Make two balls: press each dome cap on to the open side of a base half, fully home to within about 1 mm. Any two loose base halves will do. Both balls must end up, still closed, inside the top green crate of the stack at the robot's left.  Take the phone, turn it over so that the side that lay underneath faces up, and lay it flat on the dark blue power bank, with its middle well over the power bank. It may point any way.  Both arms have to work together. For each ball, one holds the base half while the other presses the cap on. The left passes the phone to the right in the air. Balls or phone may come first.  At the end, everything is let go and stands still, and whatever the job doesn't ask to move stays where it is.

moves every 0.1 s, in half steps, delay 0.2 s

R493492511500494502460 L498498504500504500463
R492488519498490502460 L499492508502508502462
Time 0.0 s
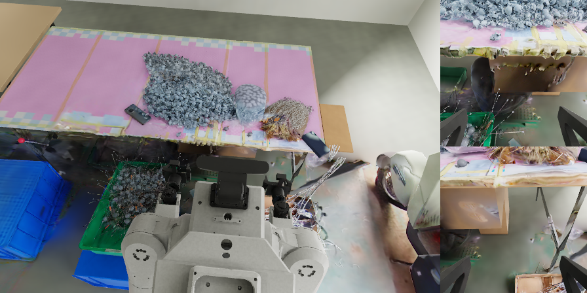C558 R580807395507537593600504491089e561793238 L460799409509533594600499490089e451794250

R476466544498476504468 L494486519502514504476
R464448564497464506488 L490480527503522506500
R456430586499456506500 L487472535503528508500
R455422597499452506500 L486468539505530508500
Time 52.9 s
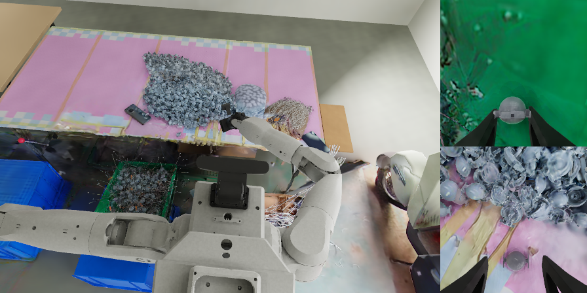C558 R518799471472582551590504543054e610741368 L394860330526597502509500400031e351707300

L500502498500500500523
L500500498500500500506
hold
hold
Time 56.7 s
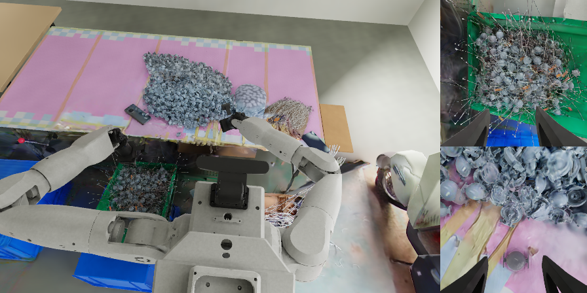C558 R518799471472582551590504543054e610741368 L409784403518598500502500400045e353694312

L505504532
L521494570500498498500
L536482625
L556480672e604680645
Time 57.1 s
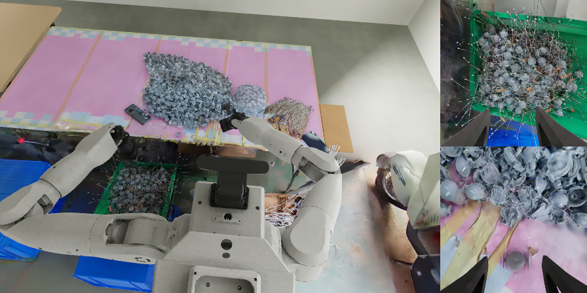C558 R518799471472582551590504543054e610741368 L409786408517598499503498400045e355716312

L574476716502502502500e630670695
L602480756e663658740
L633482793500506504500e694642781
L663484829501508506500e728622819
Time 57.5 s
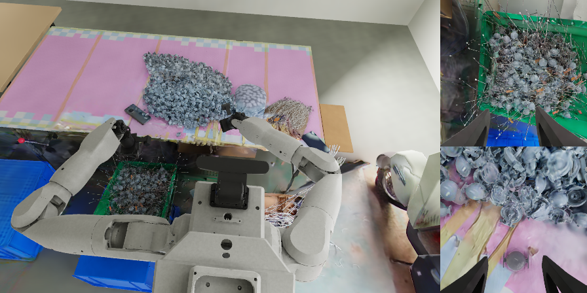C558 R518799471472582551590504543054e610741368 L409786416518598500505499400045e358729316

L692486862501510508500e761596852
L711492876501510508500e783566866
L706488847501512508500e760536842
L719492855499512508500e779506848
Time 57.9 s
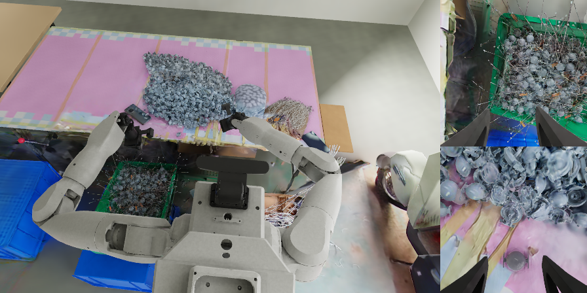C558 R518799471472582551590504543054e610741368 L411788428518598501507499400045e366740326

L709500830499514510500e763488823
L699510805499514510500e748474799
L686510772499514510500e721460767
L667508740501512510500e696452737
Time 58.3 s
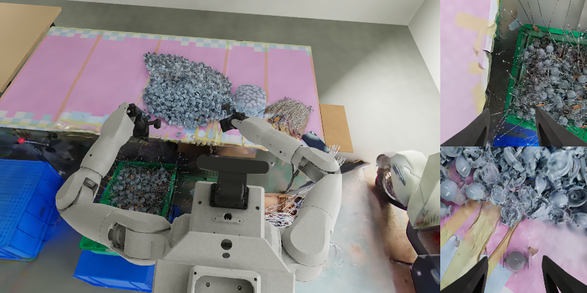C558 R518799471472582551590504543054e610741368 L418792444519598500507499400045e377748341

L646498708501512512500e671444705
L625490677503510512500e644440674
L602480649505510512500e619442642
L581474619505508510500e595448612
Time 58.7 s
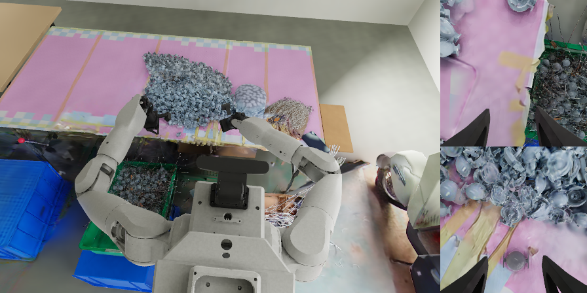C558 R518799471472582551590504543054e610741368 L430797461518598497505496400045e391748358

L559472591505506508500e570458582
L538472561504504504500e545470552
L521476532
L505486510
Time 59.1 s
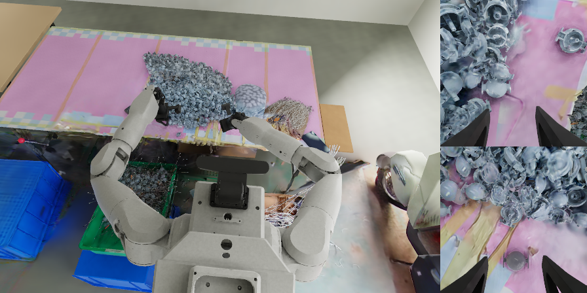C558 R518799471472582551590504543054e610741368 L439796474514599497502497400045e401744370

L492502499
L496502498
hold
hold
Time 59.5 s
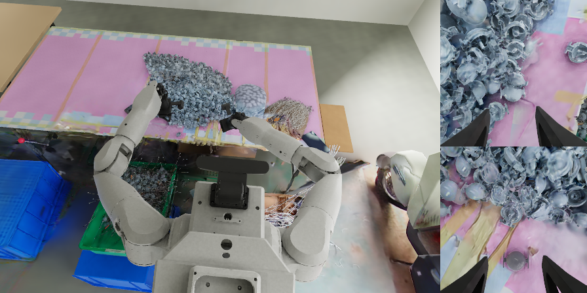C558 R518799471472582551590504543054e610741368 L440793476514599499501499400045e404742373

hold
R494490497502494500464 L498496496499500494507
R489480491502490502464 L493492493499500486507
R472462484506478501477 L478486482497500470500
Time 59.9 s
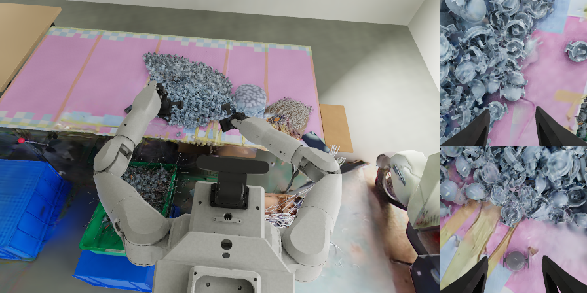C558 R518799471472582550590504543047e610741368 L441793476515599499501499400046e403742372

R454452478508466503500e514446517 L463480473494498458500
R425452475508456501500e497438530 L450482462493496448500e444502455
R408448480510452499500 L446486457495494444500e441506447
R392456484510450495500 L445496453499488442500
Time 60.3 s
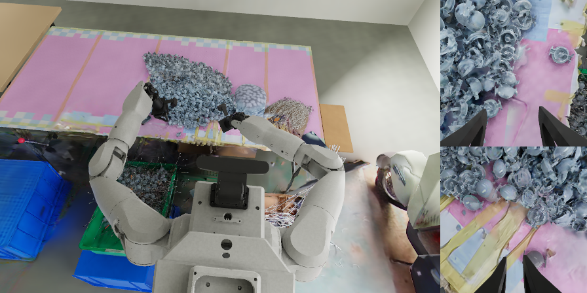C558 R512795466462580546581505559017e611735370 L438788473539592497500497400051e398743368

R375468477505448493500 L449506450503482444500
R375476477503450490500 L460524439505480441500e441540401
R378478479501450488500e400468545 L463532429508476439500e439546385
R380478487499454484500e385470541 L468532431510472439500e445546381
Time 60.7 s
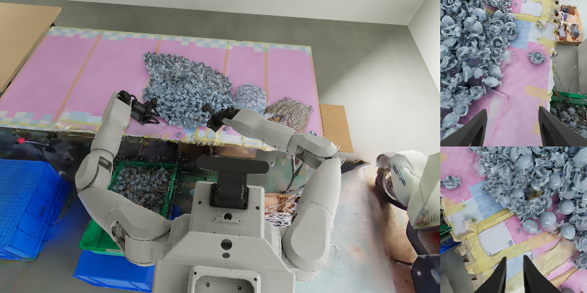C558 R489789460449581530551500586017e601725379 L428786465573568504508497400051e387747355

R382488487496458480500 L466526435511472443500e453544384
R423494489499474486500 L471520444510476453500e463536401
R419496493499474484500e399486517 L470518453508478461500e468528415
R411502496496468478500e371492514 L476518458507480467500e475524428
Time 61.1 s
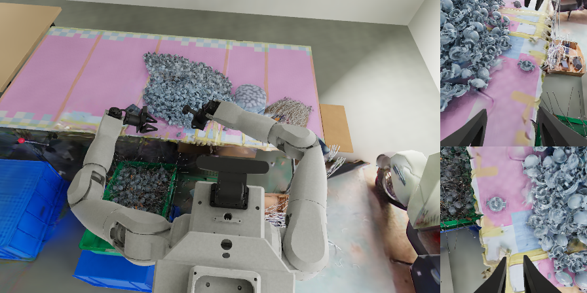C558 R471787457452586515527498596017e582719385 L426789458587547515517499401051e382753342

R418520502496472478500e366500506 L485516469502488480500e485516451
R411526488494472480500e363508498 L494514480499496492500
R433532488497482488500e399522491 L501506494
R457536492499490494500e437534488 L502490504
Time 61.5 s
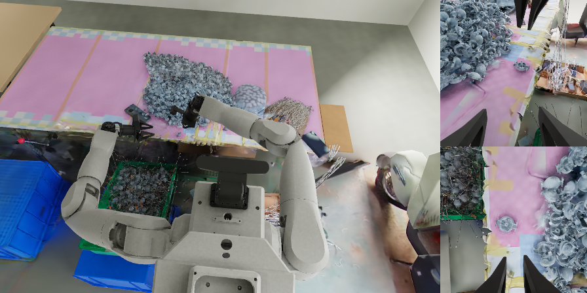C558 R461788458459591506513499599017e566718387 L423792453591535523525498403051e378756333

R483538490 L502492504
R502532498 L502494504
R504518502 L502494502
R498508500e497532490
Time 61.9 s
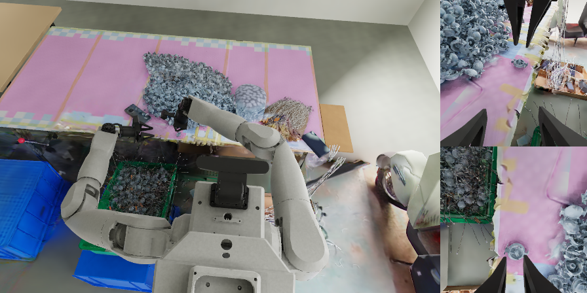C558 R454794456463593502506500600017e554722386 L423792452591535523525498403051e378756333

R498504500e497530492
R497512492
R505520491
R502508496
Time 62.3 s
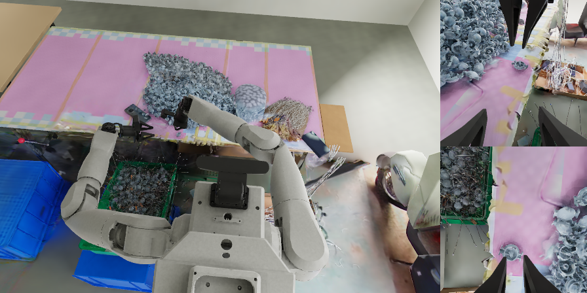C558 R453792458462592504505498600017e553725385 L423791452591534523525499403051e378756333

hold
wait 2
R500508500
R502514502
R500520500
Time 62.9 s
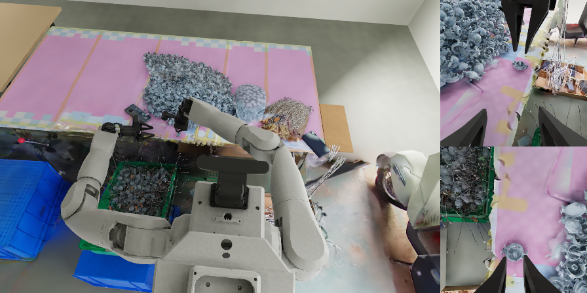C558 R453795457463593503505499600017e553726384 L423791452591534523525499403051e378756333

R500522500e491528491
R498520500e491530491
R497522494
R497516492
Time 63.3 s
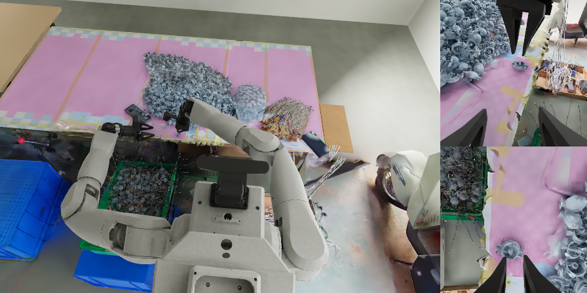C558 R455797458463593504506498600017e553728384 L423791452591534523525499403051e378756333

R494508497
R496502500
R496502500
hold
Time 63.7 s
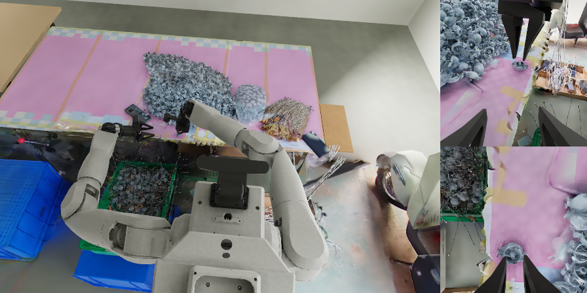C558 R455800458463593503507499600017e553731383 L423791452591534523525499403051e378756333

R496500498
R496500496
R496502498
R498500498
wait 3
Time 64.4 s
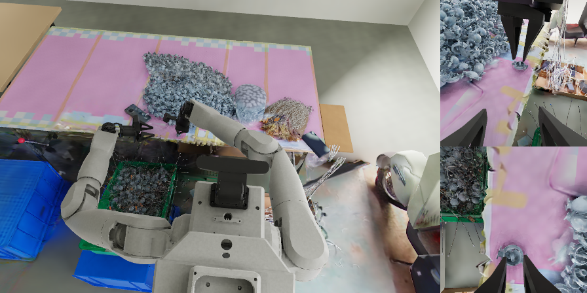C558 R454800458463593503506499600017e552731383 L423791452591534523525499403051e378756333

R498500500500500500495
R498502500500500500495
R498504500
R496506498
R498506496
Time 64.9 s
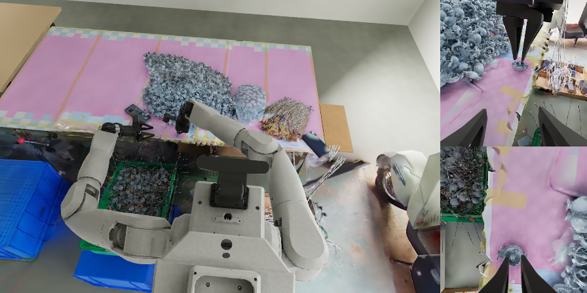C558 R454800458463593503506499600012e552731383 L423791452591534523525499403051e378756333

R498506498
R498506500e495516494
R498504500e495516494
R497506494
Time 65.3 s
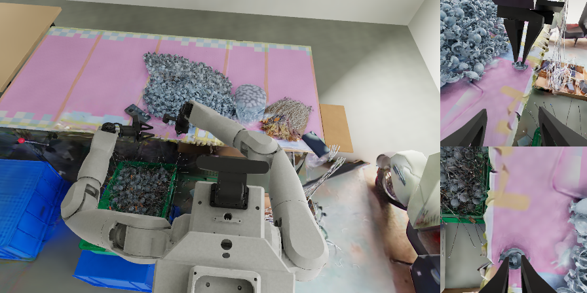C558 R454801458463593504505498600012e552732382 L423791452591534523525499403051e378756333

R500504496
hold
hold
hold
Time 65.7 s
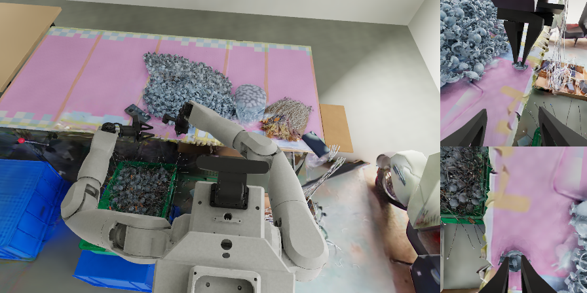C558 R453801457462593503505499600012e551733382 L423791452591534523525499403051e378756333

hold
R500502500
R500502500500500500488
R500502500500500500488
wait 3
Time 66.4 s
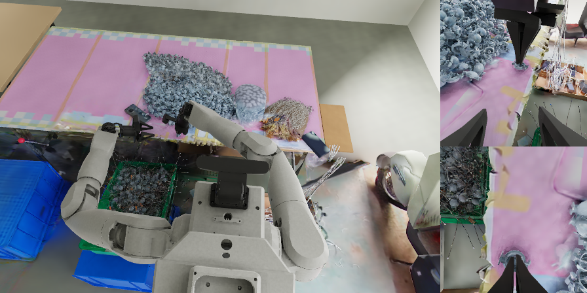C558 R453801457463593503506499600002e552733382 L423791452591534523525499403051e378756333

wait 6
R500496500
R500492502
R502484504
R505474508
R515464507503498506498 L504500502
R519454508505494514498 L506500501
R543454510510490523498 L529496505501506494500
R562458514513486531498 L551492507503512490500
R573458507516484539498 L588486514507522483500
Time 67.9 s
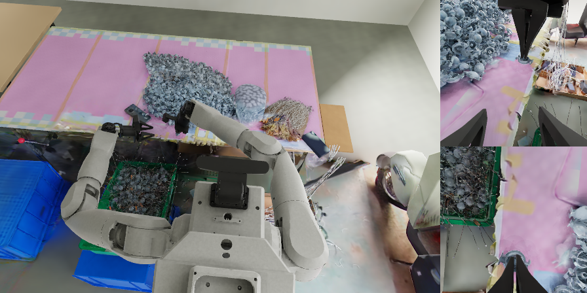C558 R454796456457590503502498600002e558733382 L423791453591534523525499403051e379756334

R577466505516484541498 L610488516508526479500
R576468499516486545498e617548463 L623484523508526475500
R574468497516486545498e607552458 L627480525508528475500
R574470497518490543498 L625480525508528475500
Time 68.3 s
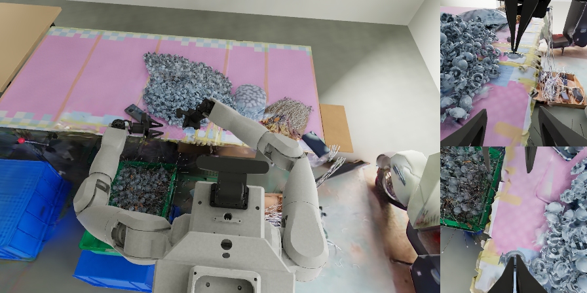C558 R464786458434575506493486599002e578737380 L439789455597523511511501401051e388761342

R570472498518492541498 L623478525508526475500
R564472494518492543498 L612478520506522479500
R560472497518494543498 L604482513507518485500
R546478498513496533498 L581484505505512489500
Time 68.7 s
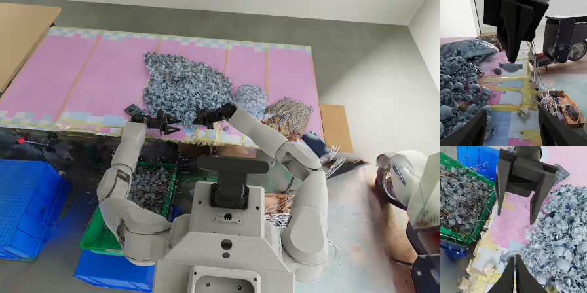C558 R477779458414550508491471595002e595746372 L461786459600506494494505400051e405766355

R534486497510498525498 L562488498501508494500e513494515
R514492499507498515498 L540492494e492492505
R502496500503500508498 L524492496
R496496500 L510486499
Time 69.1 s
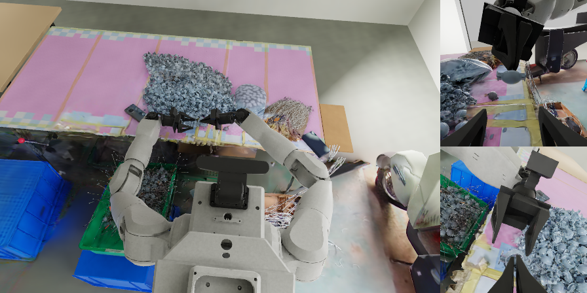C558 R486775458405528509497460592002e602751366 L479784459599499485486507401051e414766360

R498494502 L508492497
R498492502 L506496497
R500492502 L504498498
R498492502 Le486490501
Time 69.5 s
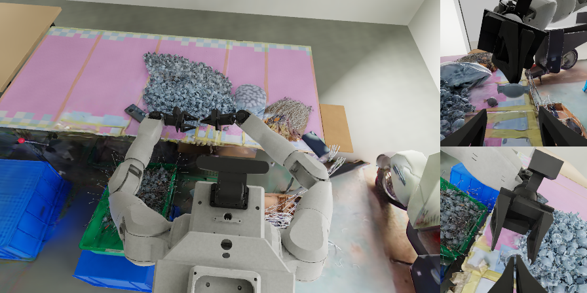C558 R485775458404528509497460592002e602752365 L480781459599499486486509401051e413766360

R498494502 Le486490501
R500496500 L496502500
L496496504
hold
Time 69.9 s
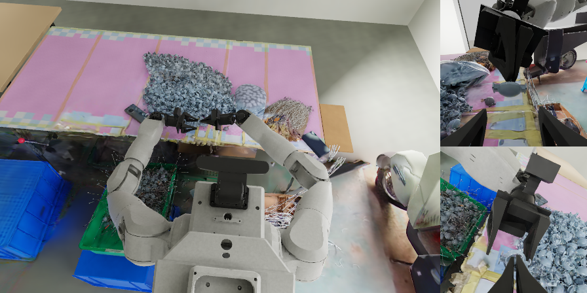C558 R485775458404528509497460592002e602752365 L481782458599500486486507401051e412765360

hold
hold
hold
L506500497
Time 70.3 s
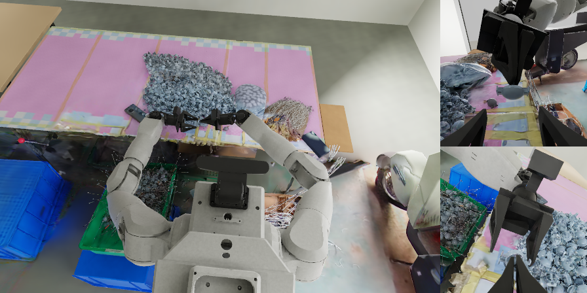C558 R485775458404527509497460592002e602752365 L481781459599500486486508401051e412765361

L510498497
L514496497
L520496496
L518496496
L516496497e488490501
L512494497e484488501
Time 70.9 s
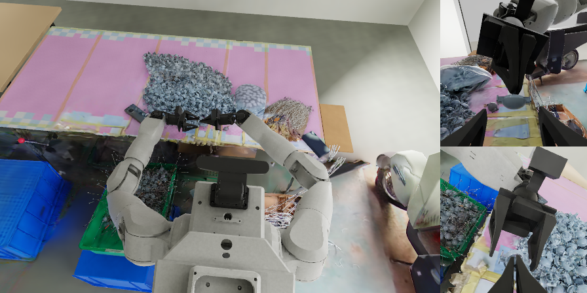C558 R485775458404527509497460592002e602752365 L483779459599499486486509401051e412765361

L508492497
L501484506
L502488502
L502494500
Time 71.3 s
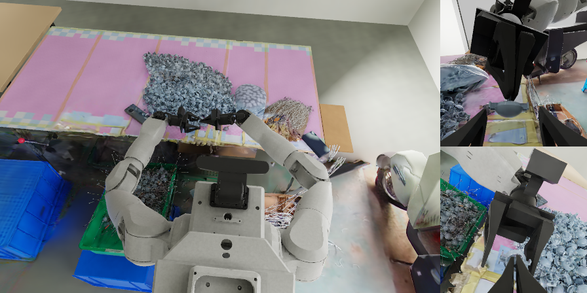C558 R485775458404527509497460592002e602752365 L486780458599501485485508401051e410764361

hold
hold
hold
hold
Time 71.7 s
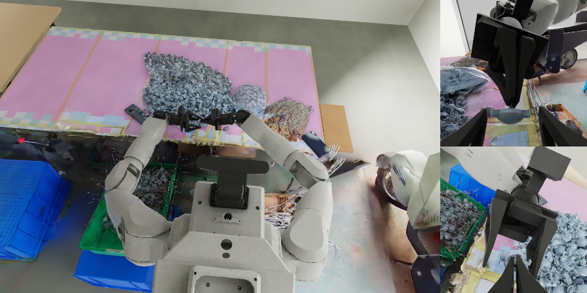C558 R485775458404527509497460592002e602752365 L486779458599500486486508401051e410764361

L500496502
L500494502
L500492502
L502494502
L500494502
L500496502500500500460e490490503
L500496502500500500460e490490503
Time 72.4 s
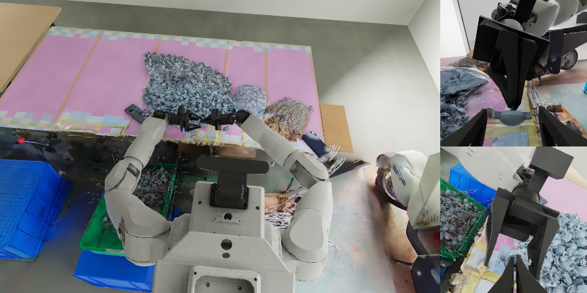C558 R485775458404527509497460592002e602752365 L487778458599500486486508401051e410763361

L498498502502500502463
L498498500502500502470
L500500500500498502470
L500502500500500500470
